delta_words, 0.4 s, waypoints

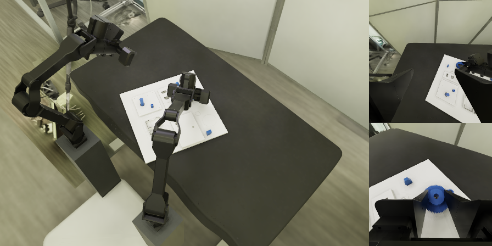R 30 1130 838, 16 68 71, 97 1 -22, 28. L -228 885 870, 53 62 58, 73 1 -68, 86. Camera 1178, 0 86 51, 100 0 0

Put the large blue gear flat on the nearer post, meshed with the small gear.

R down 7 away 1 tipaway 0 close 28 L tipaway 0
